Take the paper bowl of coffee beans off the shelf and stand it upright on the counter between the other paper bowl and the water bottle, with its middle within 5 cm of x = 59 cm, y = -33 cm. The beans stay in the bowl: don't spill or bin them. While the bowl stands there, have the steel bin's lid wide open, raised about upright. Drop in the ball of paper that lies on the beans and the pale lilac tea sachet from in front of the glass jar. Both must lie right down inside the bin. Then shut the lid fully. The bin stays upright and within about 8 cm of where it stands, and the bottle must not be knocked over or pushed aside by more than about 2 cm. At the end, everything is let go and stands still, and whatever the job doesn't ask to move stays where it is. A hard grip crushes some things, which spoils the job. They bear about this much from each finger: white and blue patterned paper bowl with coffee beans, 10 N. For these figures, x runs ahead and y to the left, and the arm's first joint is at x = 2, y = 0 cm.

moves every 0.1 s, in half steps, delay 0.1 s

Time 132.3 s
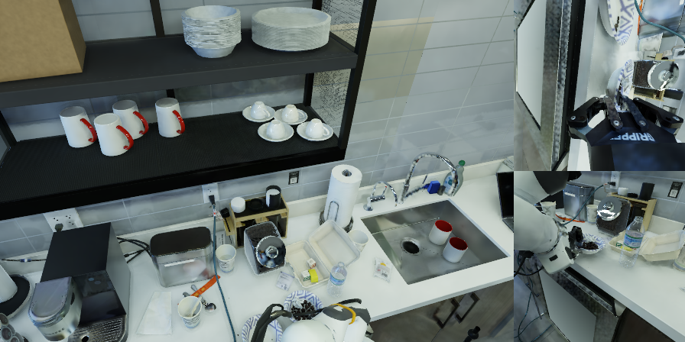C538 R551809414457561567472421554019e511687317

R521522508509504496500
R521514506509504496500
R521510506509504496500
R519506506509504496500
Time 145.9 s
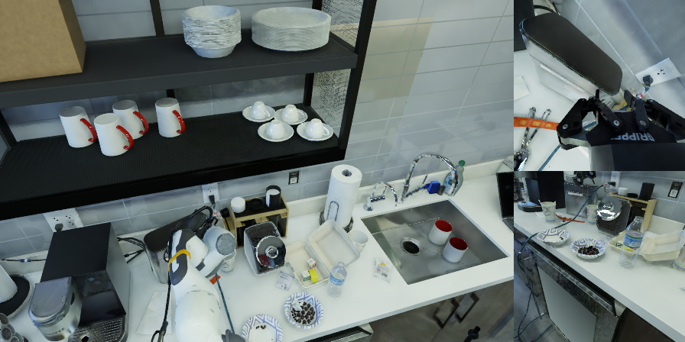C538 R440763485462562569549450572053e472703328

R446436484495514517460
R422440484494516521471
R405454485496516522480
R398476490494516521491
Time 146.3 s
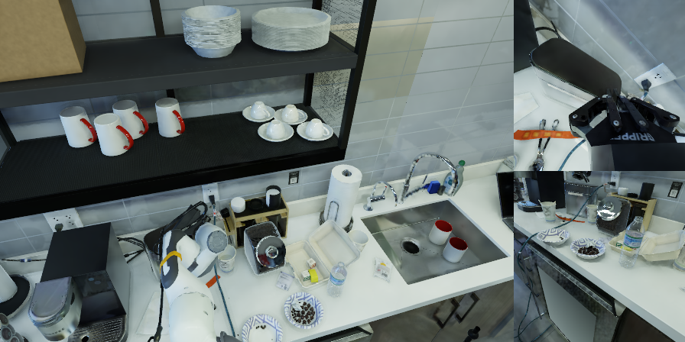C538 R432756484462561570558457569006e469702326

R397492496494518521500
R397502506494518521500
R396508512494518519500
R395508518494518519500
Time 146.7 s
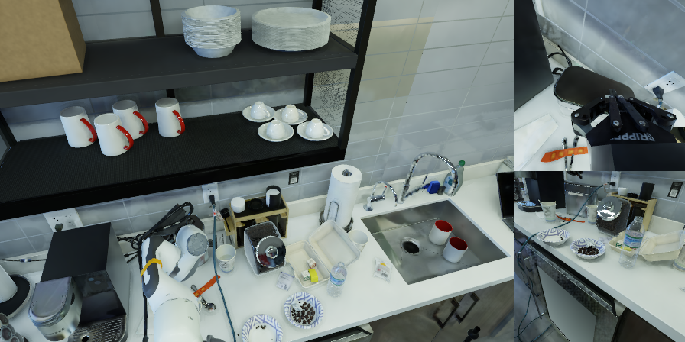C538 R414754481461559570570470565001e462705324

R395508520497520518500
R393504519497520518500
R391504517499518518500
R398506522499516516500
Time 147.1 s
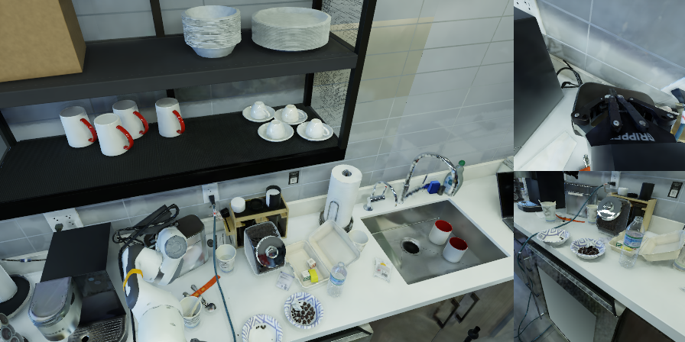C538 R400756481462559571578479559001e455711325

R409506528499514514500
R434512541500508510500
R453518548
R471524546
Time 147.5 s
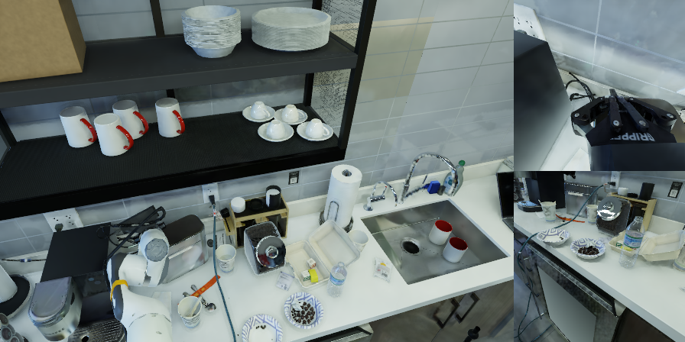C538 R387757483463556574583486553001e450722328

R485526540
R493528529
R493530517
R494530509
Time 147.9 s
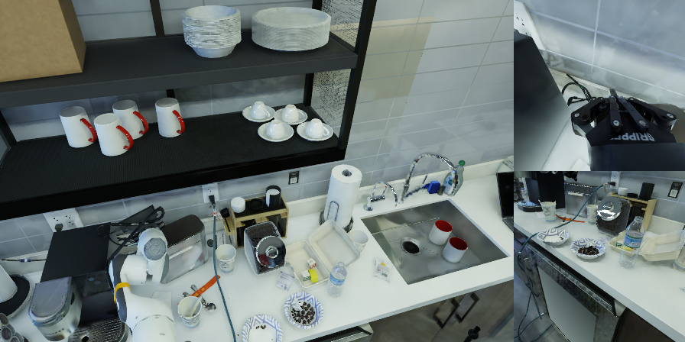C538 R385761488463556574584486553001e451732333

R495530503
R498522498494498497500
R501522492491498496500
R506522479481498492500
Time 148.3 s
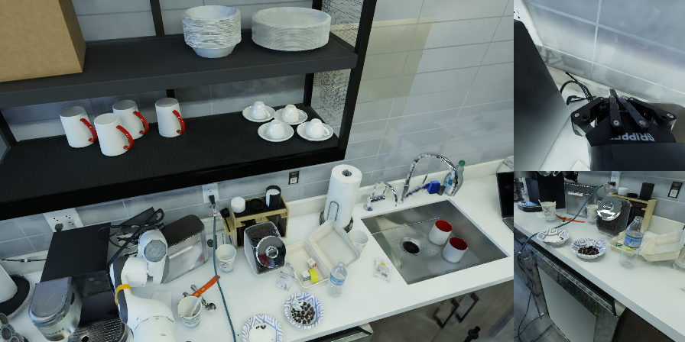C538 R385763488463556574584485553001e451734334

R510522467470498486500
R517522452460498483500
R521522443457500480500
R525520440464500483500e487454473
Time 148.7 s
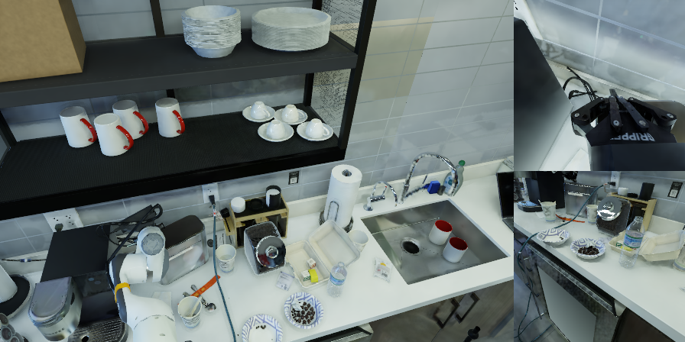C538 R386764485466565568583486555001e452731333

R529520440472500487500
R531520441481500492500
R531520439484500499500
R531520439486498501500
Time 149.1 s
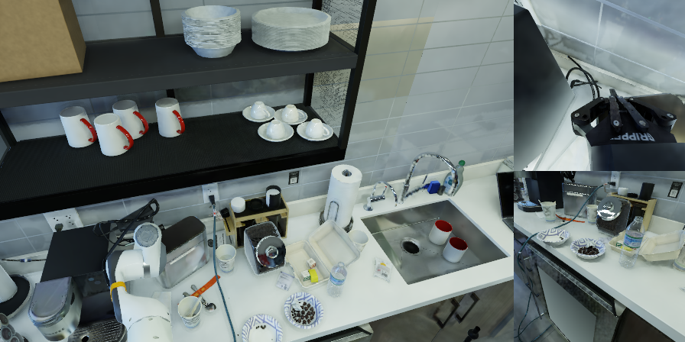C538 R389764479473574561582485555001e450725329

R533520439487496502500
R528520448489496502500
R522520455491496503500
R517520464493494503500
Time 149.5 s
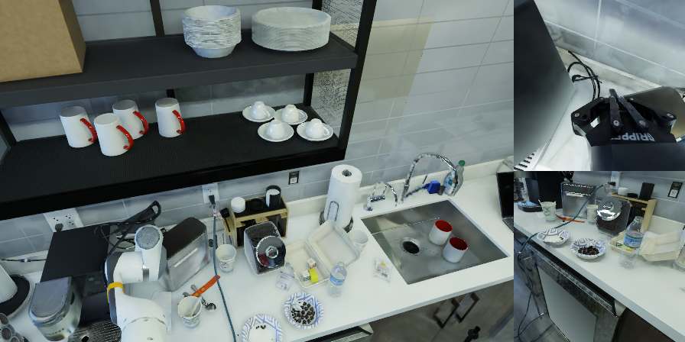C538 R392764475473576560583486554001e448719324

R511520472493494503500
R508518477493494503500
R508518481493494503500
R506518481493494503500
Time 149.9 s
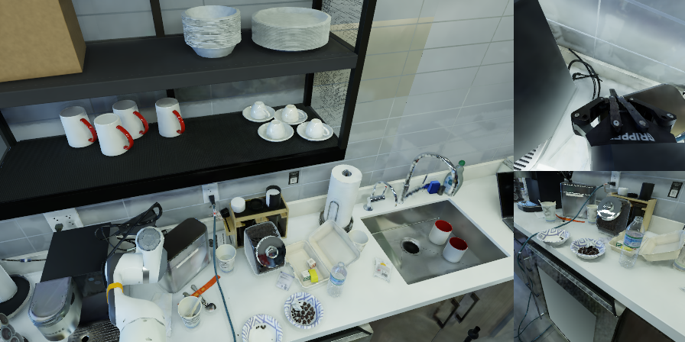C538 R393764473473576560583487554001e448716322

R506518481495494503500
R505516483496494501500
R505512485
R504506491
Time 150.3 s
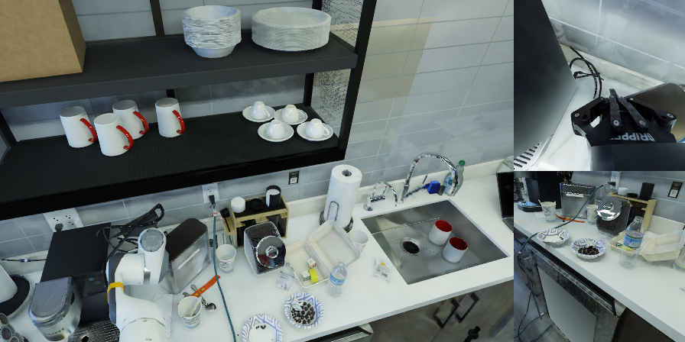C538 R393766472471576558582489556001e448716322

R501502494
hold
hold
hold
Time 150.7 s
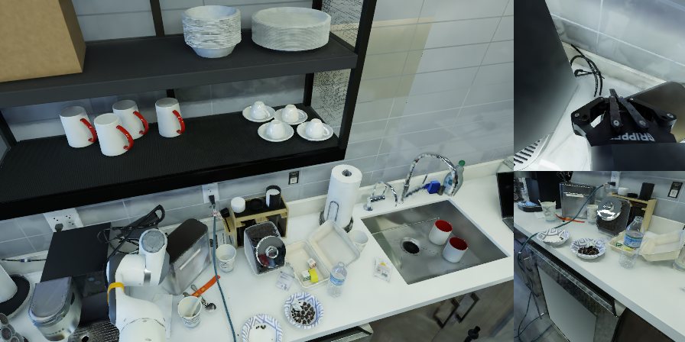C538 R394767471471577557582489557001e448715321

hold
hold
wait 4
R498488502
R497480504
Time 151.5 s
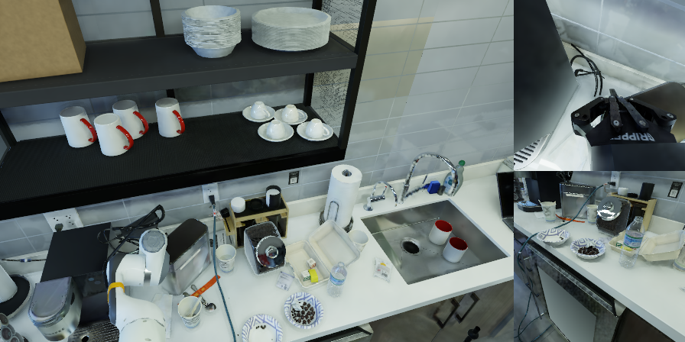C538 R394767470471577557581489557001e448714321

R495460505
R493440507
R510432510506496499500
R530432514511490498500
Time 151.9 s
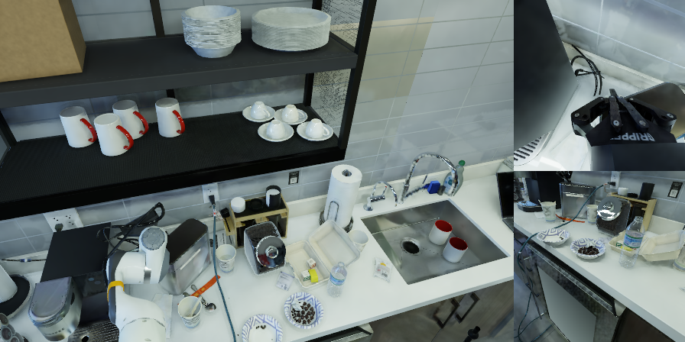C538 R394763470471577556581489557001e448713320

R573452513521480494500
R607472513528470491500
R634486512532466492500
R641492505534462492500
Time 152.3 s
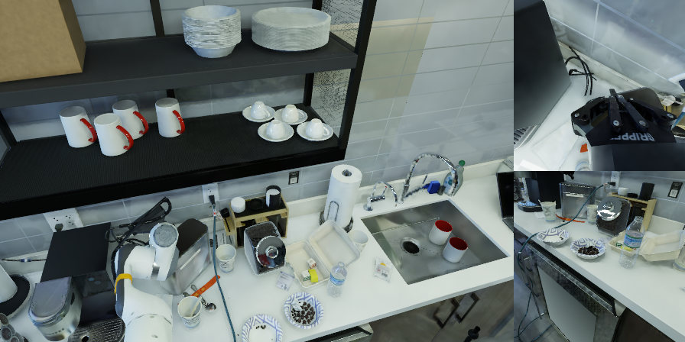C538 R405757473468573561574478564001e452708320

R640486501534462492500
R636478498536460492500
R628478501534464492500
R621482504532470494500
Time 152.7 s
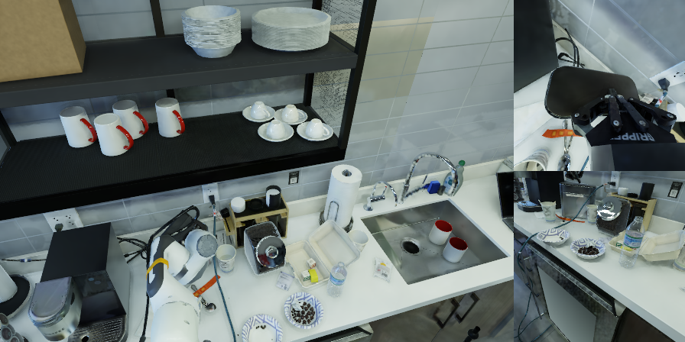C538 R428760475459565564557464573001e464699320

R600500508523480496500
R579520510514488499500
R552532514508496499500
R532540516
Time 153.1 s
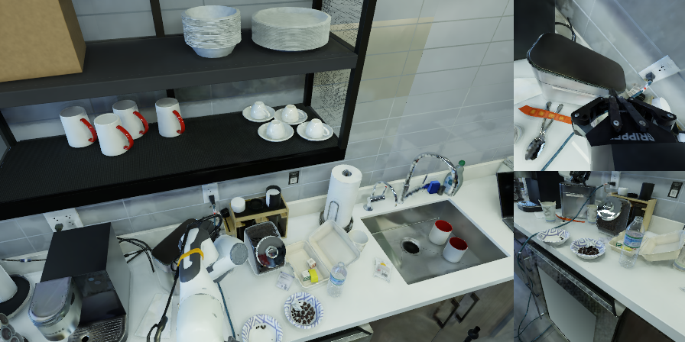C538 R445763475453559566548454575001e474695321

R513538519
R502538523
R496528532
R493516539
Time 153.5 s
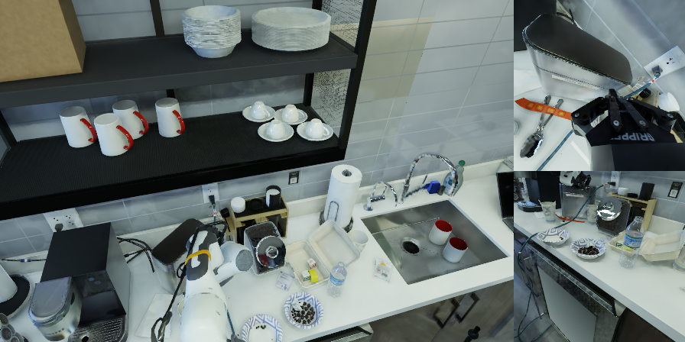C538 R446771474452559565547454576001e474696323

R493498552
R493486562506502501500
R499478571506502503500
R505476574
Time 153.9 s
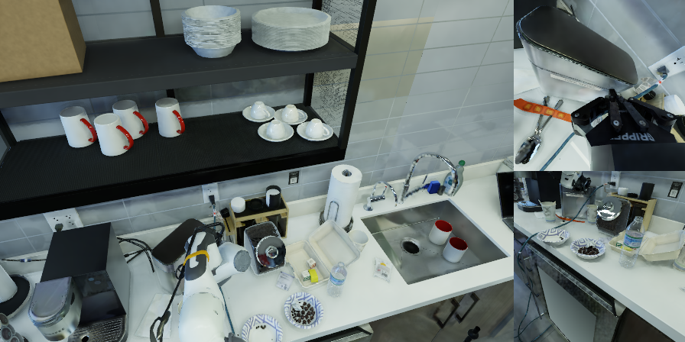C538 R444772477452559565545453576001e473699326

R502480578502500502500
R496484579
R486488579500498500500
R476490577500496498500e506570556
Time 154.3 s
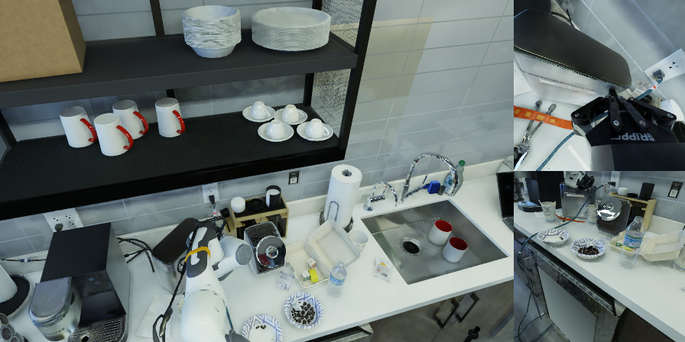C538 R444771482450557565545454576001e473703329

R470494576500496498500
R468494574500496500500
R469496570500496500500
R472496564
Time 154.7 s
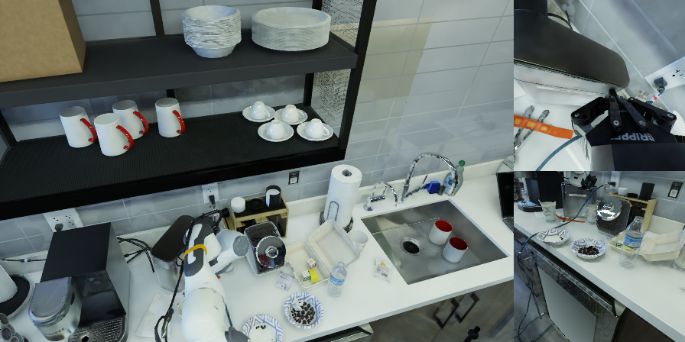C538 R439770488448558563542453578001e473709334

R477496559500498500500
R480494553
R486494546
R492494541500500500500
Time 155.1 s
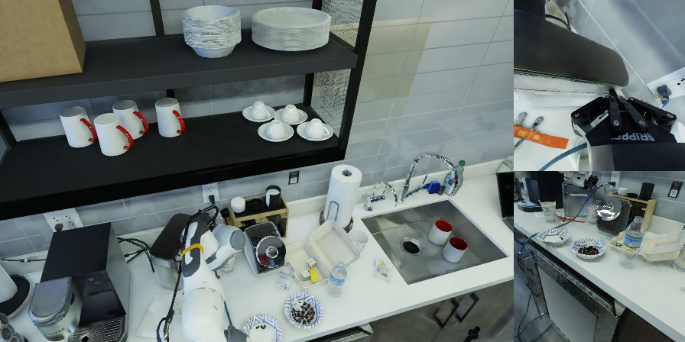C538 R435770493446558561540453579001e473716338

R498494534
R503494529
R508494526
R508494524
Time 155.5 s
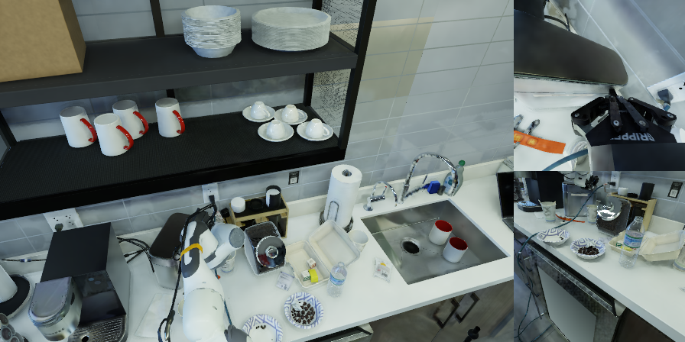C538 R433771495445558561538453579001e473719340

R506490521
R503484519
R497480514
R495482507
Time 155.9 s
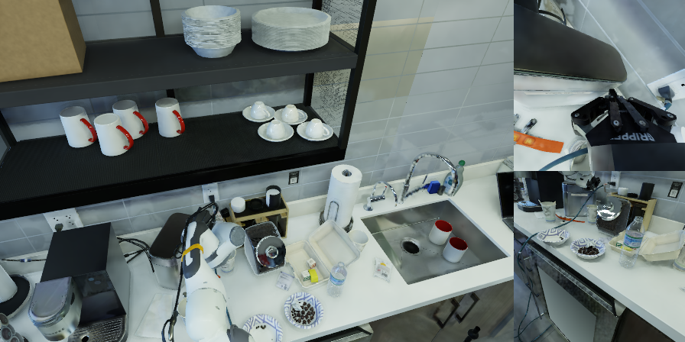C538 R435772497446559561539454579001e474722341

R496488501
R496494497
R499500496
R501502496
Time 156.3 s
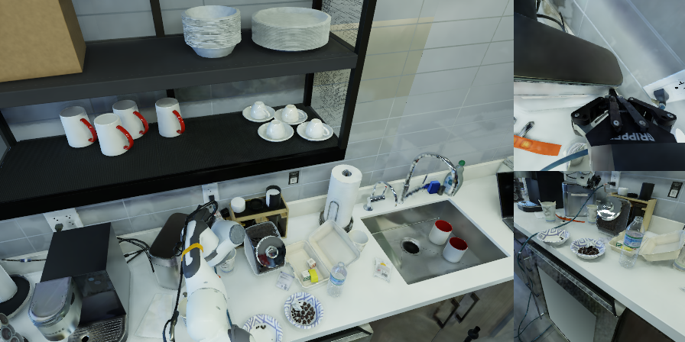C538 R434770498446558561540453579001e474723342

R501502496
R501502496
R501502496
R501502496
R501502496
R501502496
R501502496
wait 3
R503490496500500500540
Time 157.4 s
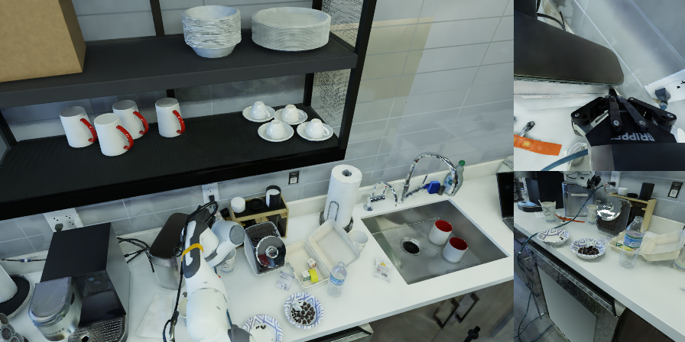C538 R434770498446558561540454579001e474722342

R505484497500500500540
R509468496500500500540
R513456494500500500540
R511444482498502502540
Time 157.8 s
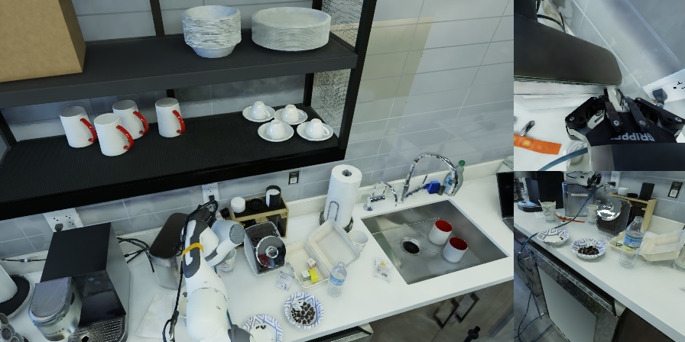C538 R434768498446558562540453579031e474721341

R510438467498504502540
R494440430493512503539
R480444395491518504526
R463458359491526506514
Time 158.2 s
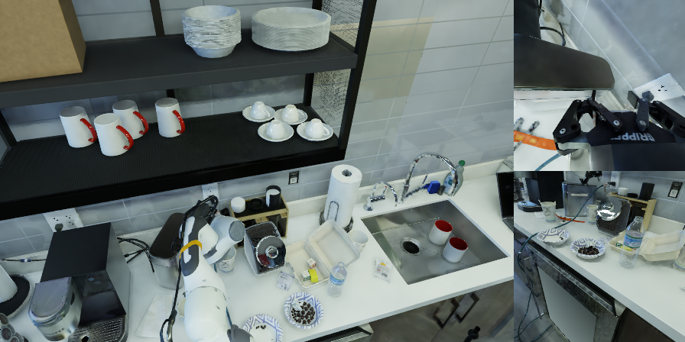C538 R434759495447557563543453578081e473713336

R453472331488530508500
R449490312486534510500
R452502306486534512500
R464512329486532512500
